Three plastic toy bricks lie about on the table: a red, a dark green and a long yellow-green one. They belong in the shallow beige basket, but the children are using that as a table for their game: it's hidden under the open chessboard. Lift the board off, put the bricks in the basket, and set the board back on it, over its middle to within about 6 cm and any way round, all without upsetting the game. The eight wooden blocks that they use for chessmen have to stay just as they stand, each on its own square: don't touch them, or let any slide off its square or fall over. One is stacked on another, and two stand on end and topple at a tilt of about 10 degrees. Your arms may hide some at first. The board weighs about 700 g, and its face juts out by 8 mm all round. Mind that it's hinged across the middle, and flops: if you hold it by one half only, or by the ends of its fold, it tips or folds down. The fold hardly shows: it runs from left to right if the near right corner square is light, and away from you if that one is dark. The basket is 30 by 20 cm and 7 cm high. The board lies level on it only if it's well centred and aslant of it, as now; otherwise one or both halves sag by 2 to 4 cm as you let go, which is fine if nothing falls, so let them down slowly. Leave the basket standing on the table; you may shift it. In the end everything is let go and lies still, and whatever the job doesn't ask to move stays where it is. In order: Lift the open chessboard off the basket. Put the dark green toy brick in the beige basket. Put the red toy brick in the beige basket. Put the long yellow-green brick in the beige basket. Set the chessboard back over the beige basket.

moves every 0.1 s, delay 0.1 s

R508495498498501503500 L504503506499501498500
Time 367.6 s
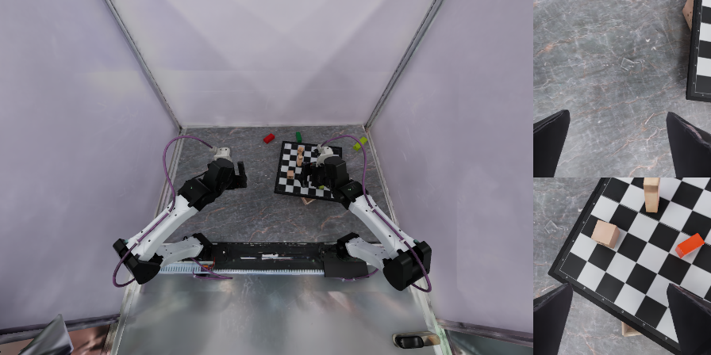C560 R539696362462555574592520533085 L464685356518562577598480493084

R516490497496502506500 L508506513498502496500
R532479494493505512500 L519512527496504491500
R543467491491506517500 L526516542496504487500
R547459489491505521500 L535519553496507483500
R544460486491503523500 L542518559496509480500
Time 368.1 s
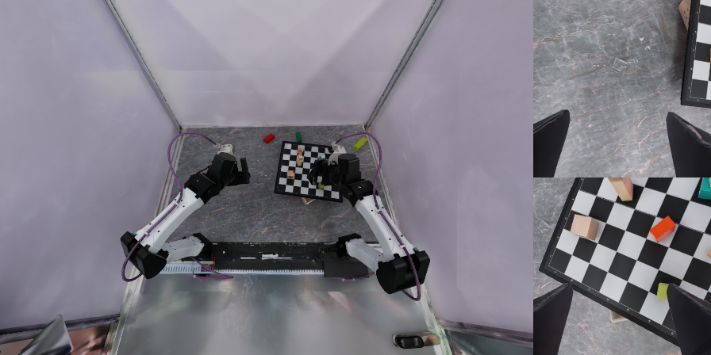C560 R549696362464559572593528524085 L467689361521566572597476493084

R540472482490500523500 L546515562497510477495
R537482481489498522500 L549510565498510475495
R540491482488497524500 L551501569500510473495
R544495484488497525500 L552494571502509471500
R544512484488498528494 L551494570502509471500
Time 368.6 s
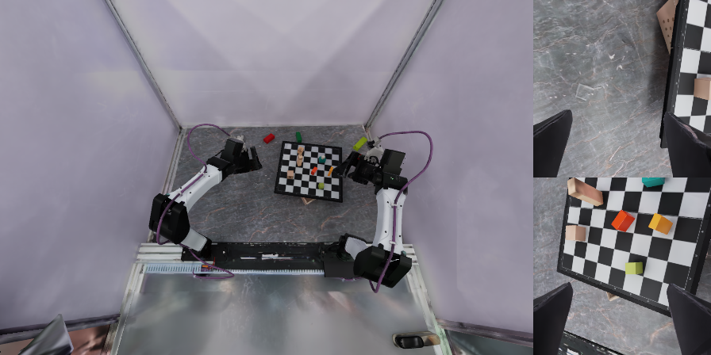C560 R572687360460558571584554503085 L480706381538571559590458493080

R541526485489499529494 L549496568501509472500
R522545487493498524495 L546496566500508473500
R509553492497497518500 L544496564499508473500
R495550495502496511500 L540495559499508475500
R495541501505496506500 L537495555499507476500
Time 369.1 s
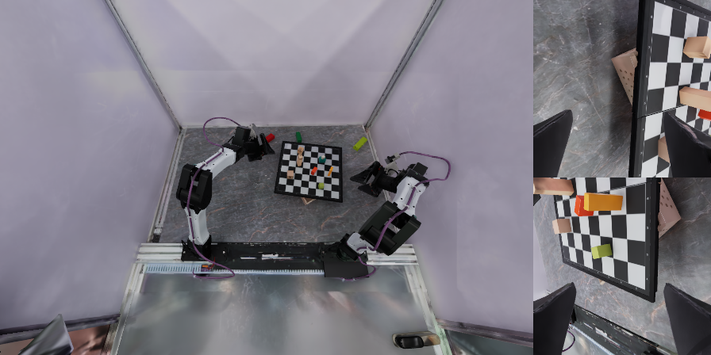C560 R590705355446557562562577484079 L498715407562561549573432491079

R500530505508498502500 L529492544500506480500
R502523507508498500500 L522489534501505483500
R502512506507499500500 L512484521502504488500
R501503505506499501500 L506480515503502491500
R500497504505499502500 L502479510504501494500
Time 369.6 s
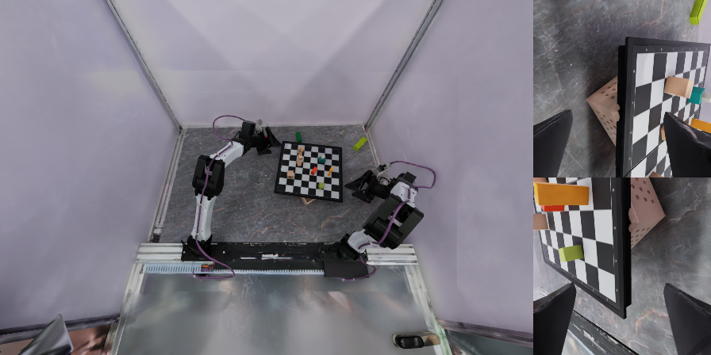C560 R589718355444555562561578486079 L508720419574552542560421492079

R498496502504499503500 L500481510505501495500
R497495501503499503500 L499483510505501496500
R497495500503499504500 L499484510505501496500
R497496500503499504500 L499486509505500496500
R498497499502500503500 L499492506503500497500
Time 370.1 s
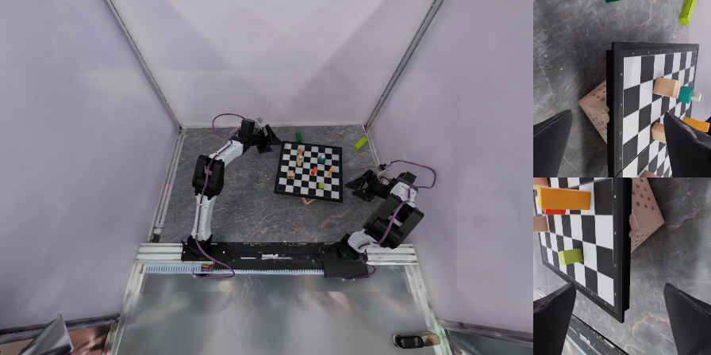C560 R589718356444553564562578490079 L508716420576549543557419490079

R498499499 L500498502
R498499498
L501502499
L500503499
L500503499
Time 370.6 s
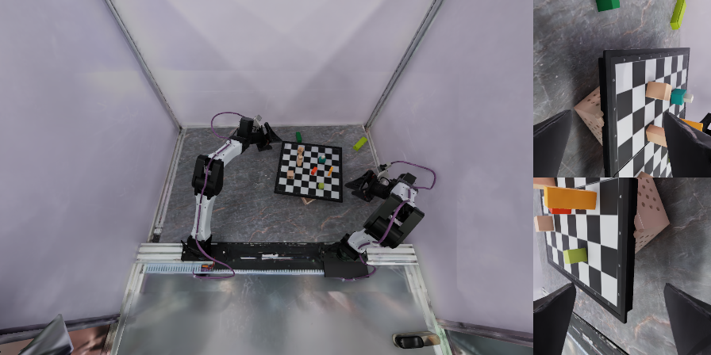C560 R589717356443551564560580491079 L508714422577546544555418488079

L500503499
L500503499
L500502499
L500502499
L500502499
R497501500499499500500 L504504499
R493502500498497501500 L508505498499500501500
R485506501496495502500 L515510497498500501500
R479510501494493503500 L521513496498500502500
R477514501493492504500 L522514497
R481518500492493505500 L522513497499500501500
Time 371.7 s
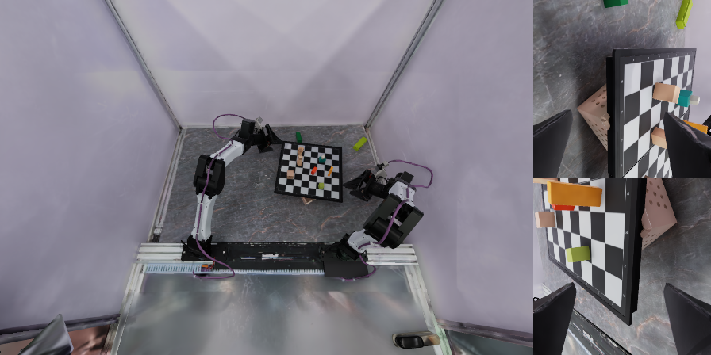C560 R587717356441551563560580492079 L509718421577548543556418490079

R488519499492494504500 L516509499
R491518499493495503500 L511505502
R494513499496496502500 L507500503
R496509500498497500500 L505496504
R497507500 L504495503
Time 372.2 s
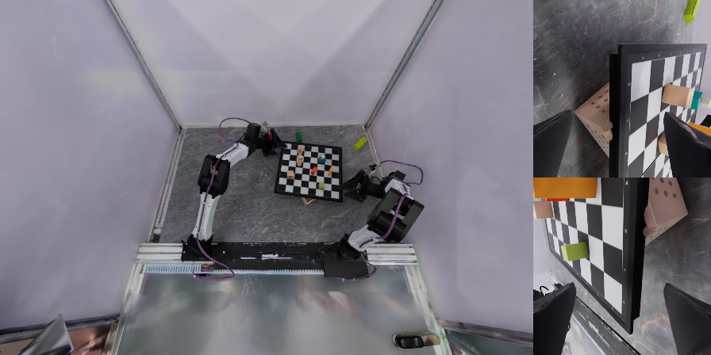C560 R582721356434551556556582491079 L515724419577549540557418492079

R497507500 L504496502
R497507500 L504496502
R497506500 L504497502
R498506500 L503496502
R499505500 L503496501
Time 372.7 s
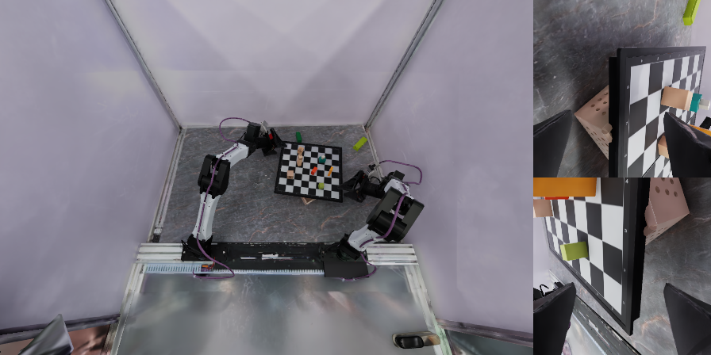C560 R581722356433551554556583491079 L515724420577549541557418492079

R500504500 L503496500
R501502500 L503497500
L501497500
L500498500
hold
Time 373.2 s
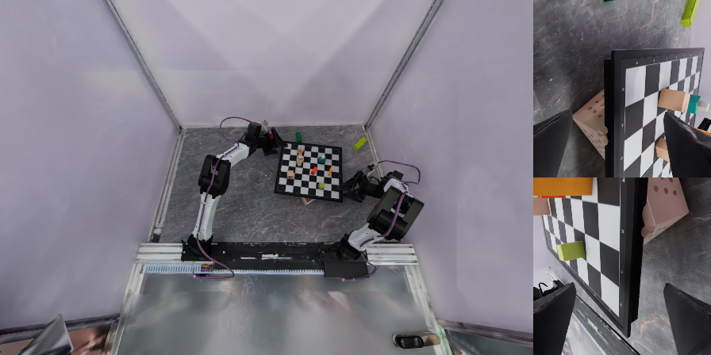C560 R581723356433551553556582491079 L516723420577549542557418491079

hold
hold
R501501500500500500484 L499501500499500501483
R501502500500500500484 L499501500499500501483
R501501500500500500460 L499501500499500501460
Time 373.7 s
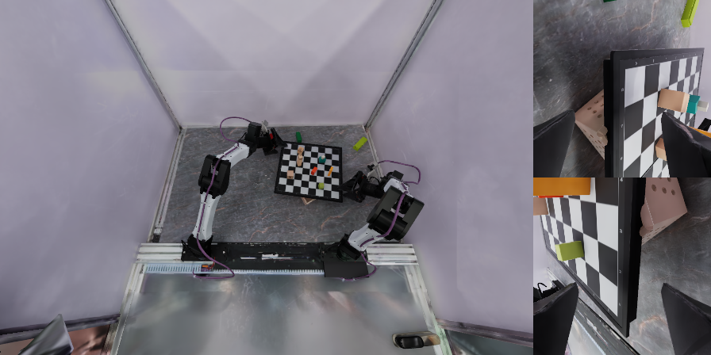C560 R581723356433552553556582491069 L516723421577548542557418491069

R501501500500500500460 L498502499499500501460
R500500500500500500460 L498503499498500501460
R500500500500500500468 L499504498498500501467
R500500500500500500478 L499503498499500501478
R499497501500501502489 L502499498500501499490
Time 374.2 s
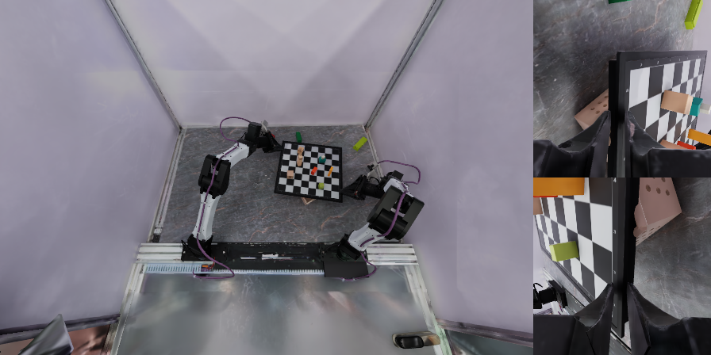C560 R581724356434553553558581491012 L515723421575550543558419492010

R499497501500501502489 L501499498500501499491
R499498501500501502489 L501499498500501499491
R499498501 L501499498
R499498501 L501499498
R499498501 L501499499
R499498500 L501499498
R499498500 L501499498
R498498501 L501499499
R498498501 L501499499
R498498501 L501499499
R499498500 L501499498
R499498500 L501499498
R499498500 L501499498
R499498501 L501499498
R499498500 L501499498
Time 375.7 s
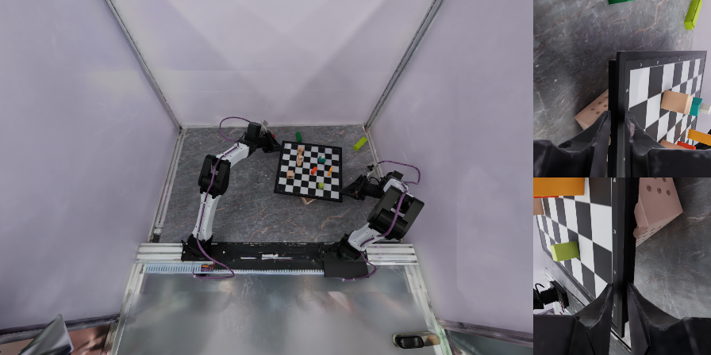C560 R581724356434553553557582490012 L515723421575550543558419492010

R500497500 L501496498
R500495500 L501494498
R499492500 L501491498
R499490500 L502487498
R499488500 L502485498
R499485500 L502483498
R499484501 L502482498
R499483501 L502482498
R500483501 L502481499
R501484502 L502481499
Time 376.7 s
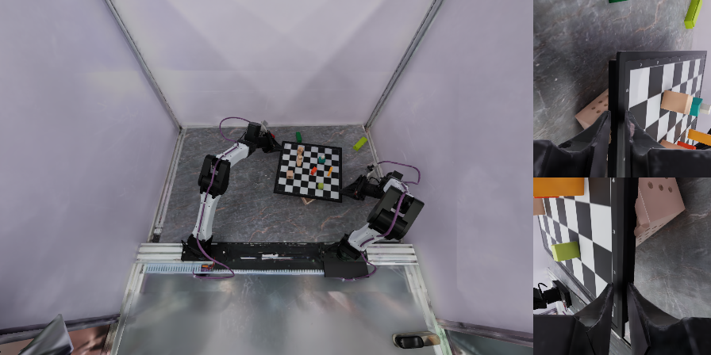C560 R581724355433553553556582489012 L515724421576550542558419492010

R501484503 L502481499
R502485503 L503481499
R502485503 L503481499
R502487503503499499490 L503482500
R502490504504499498490 L503483500
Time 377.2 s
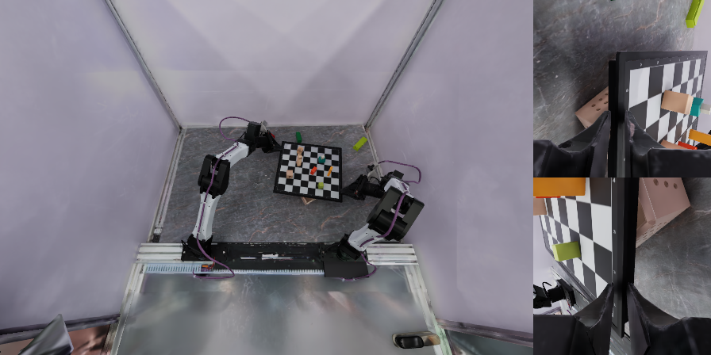C560 R581722355433553552555583488012 L514723420575551541558419494010

R502495504504499498490 L504483501503501499491
R502497504504499498490 L504485501504501498491
R502499504504499498490 L504486501504501498491
R502500504504499498490 L503487501504501498491
R502500503503499498490 L503488501503501499491
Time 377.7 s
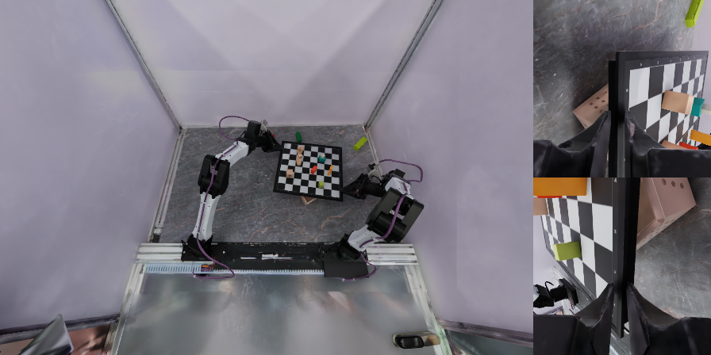C560 R581720355433553552555583488012 L514722420575552541559419495010

R502500503503499499490 L503489501503501499491
R502501502 L503491501503500499491
R501502501 L503493500
R501503501 L503496500
R501503500 L503498499
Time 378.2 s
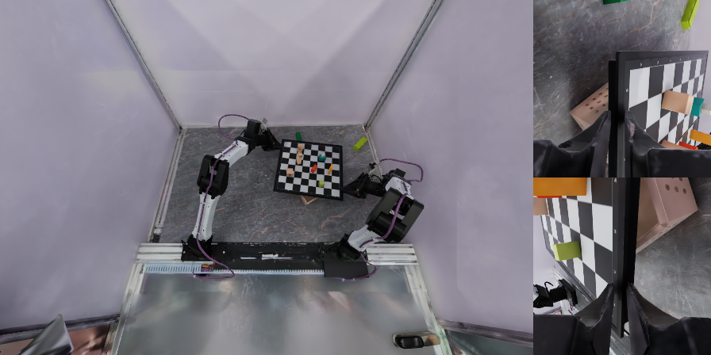C560 R581719356433551553555583490012 L514720421575551542559419493010

R501504499 L503501498
R500504498 L503502498
R500503498 L503502498
R500503498 L502502498
R500503498 L502503498
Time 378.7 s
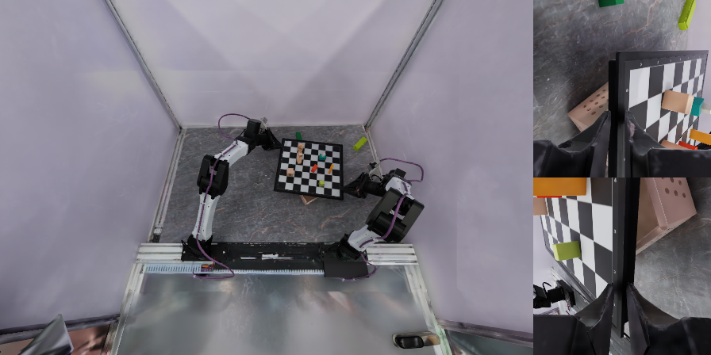C560 R581719356433551554556583491012 L515719421575550543558419491010

R499503498 L501503498
R499503498 L501503498
R499503498 L501503498
R499503498 L501503498
R498500498 L500500498
R497497498 L499497498
R494492499 L496492498
R492487499 L493487498
R486482499 L487483498
R481478499 L482479498
R474478500 L475479498
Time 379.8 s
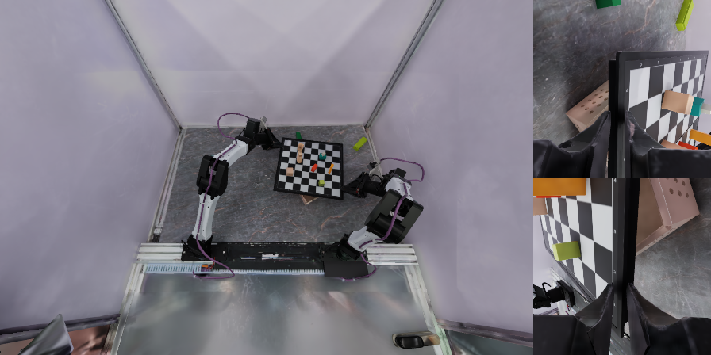C560 R580717356433551554556582492012 L514716421575549544558419491010

R470480499 L470481498
R463484499497501501490 L463487497497502500491
R457488497496501501490 L458492496496502500491
R452492496496502502490 L452497495495502500491
R450493498496502502490 L449500495495502500491
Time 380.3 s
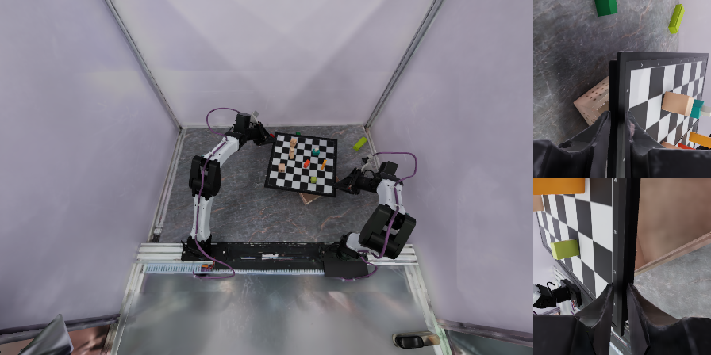C560 R570710356433552553558581494012 L505708422575548545558419489010

R449494499498504503490 L445502493495502500491
R450494501499505502490 L443503492496502500491
R450495500500506502490 L441505489496502500491
R451494501501508501490 L440506488496502500491
R452495501502509501490 L440507487496502501491
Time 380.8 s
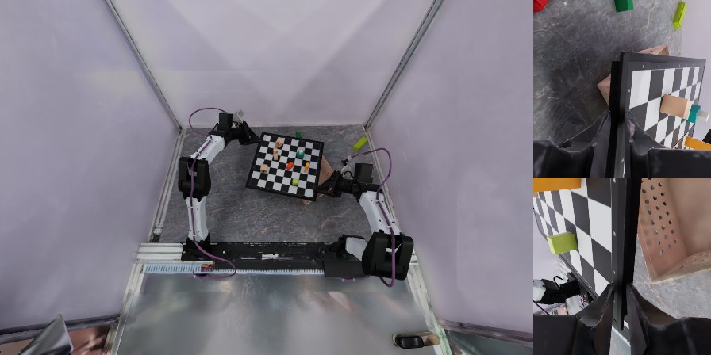C560 R547709351431555547558581492011 L485706421576547544557418489010

R453495502503511501490 L440509487496503501491
R455496502504513502490 L441511486495503501491
R457495503504514502491 L441513485495503501491
R458495504505516502491 L441516483494502501491
R458494506506517502491 L440516483494502501491
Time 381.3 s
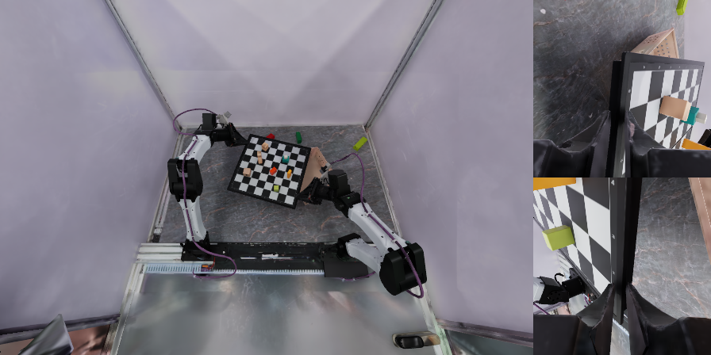C560 R526711343431558545560579491011 L470705417579546540556418485010

R457495506506517503491 L438516483495502501491
R457496506506518504491 L437517483495502502491
R456499506506518505491 L435518483496502502491
R455500506506519505491 L435519484496502502491
R458501507506519505491 L438523484496502501491
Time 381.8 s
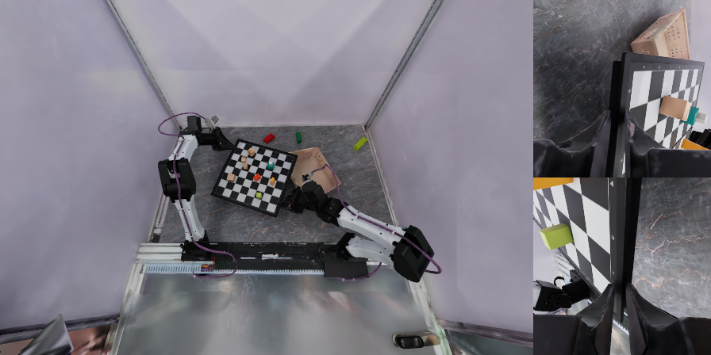C560 R507714335434559547562578490011 L454707412581547536555418483010

R460502507505519505491 L439529484495502500491
R467504509504519504491 L443538485493501500491
R470505509504518505491 L445543486492500500491
R477509511504517505491 L450548487493499500491
R481512513505517506491 L454549489494499500491
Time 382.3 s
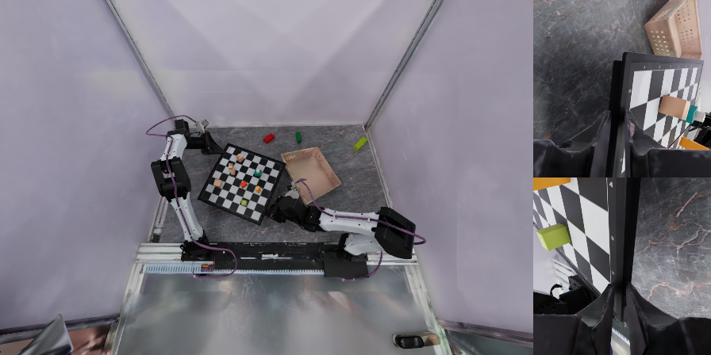C560 R491721328437559550563577489011 L441710407582547532555419479010

R486516516505516506491 L458553491494498500491
R491520517505516506491 L462558492494498500491
R497521518505515506491 L466560492493497500491
R502521518505514506491 L470561491493497499491
R505517519505514506491 L472557491493496499491
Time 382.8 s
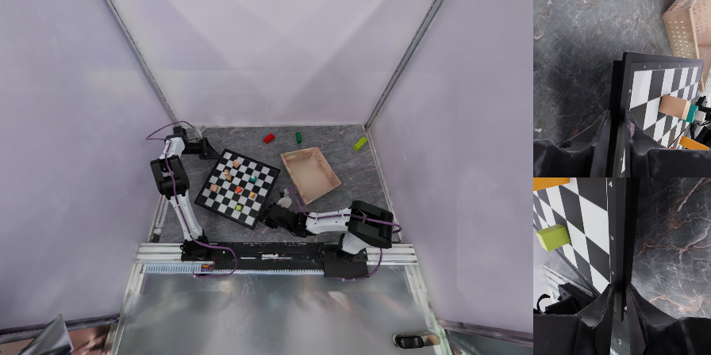C560 R484731326438559552563577488011 L436720406583547530554419477010

R506513520505514506491 L473553492493496499491
R506509520505514506491 L473548492493496499491
R507507520505514506491 L473546492493495499491
R507505520505513506491 L474544492493495499491
R508503519505513506491 L474543491492495499491
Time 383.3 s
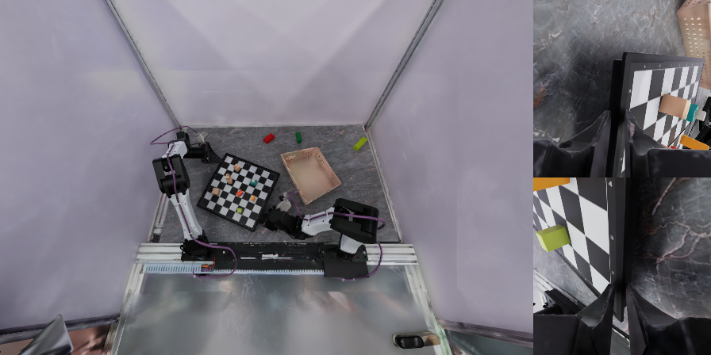C560 R484739327439559553563577487011 L436728406583547530554419476010

R508503519505512505491 L474541491492495499491
R509505518505512503491 L475542490491495499491
R510507517505511502491 L476542488490496499491
R511509516505510501491 L477542488490496499491
R513508516505510500491 L478540486489496499491
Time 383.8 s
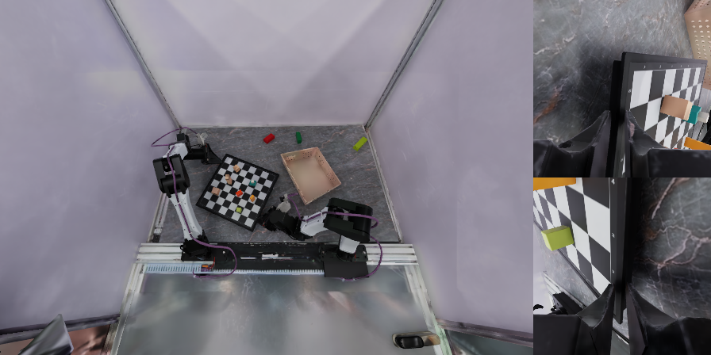C560 R483741327437556554558580485010 L435732408583547532555420474010

R514508515505510498491 L479537486489496499491
R514507514505509497492 L480534485489496499491
R515507514505509497492 L480534484489496499491
R515507515505510497492 L480534484489496499491
R515508514505509497492 L480533484488496499491
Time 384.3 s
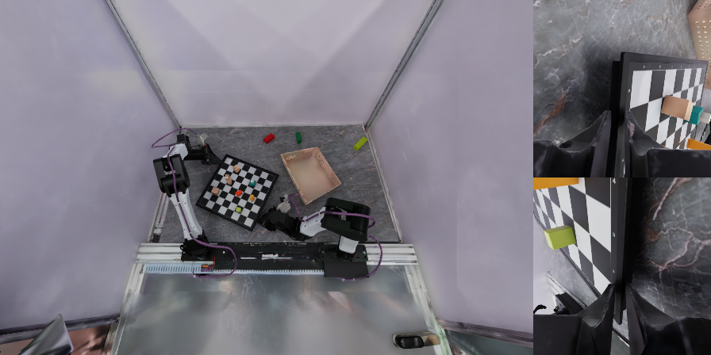C560 R482741328436554555556581485010 L435733408582547532555421474010

R514507514505509497492 L482531485489497499491
R515507513504509496492 L487525486490498499491
R513506512504508495492 L493516489493499500492
R512505512504508495492 L499507494496500501492
R510504511504507495492 L501503496
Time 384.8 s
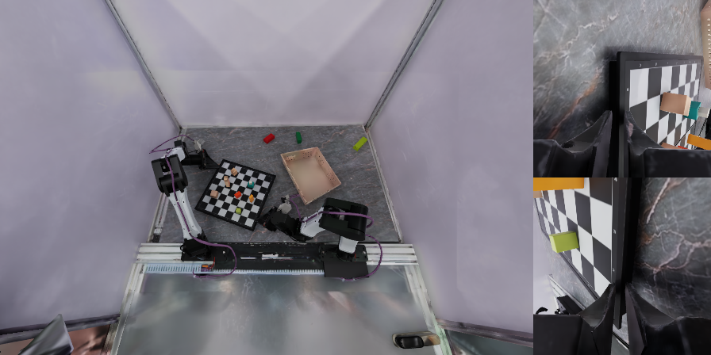C560 R483742328437553556555582484009 L429741405582547532554418481009

R510504511503506496492 L501503496
R509504510503506496492 L501503496
R509504510503505496492 L501503496497500501492
R508503509502505496492 L501503497497500501492
R508503508502504497492 L502503497497500501492
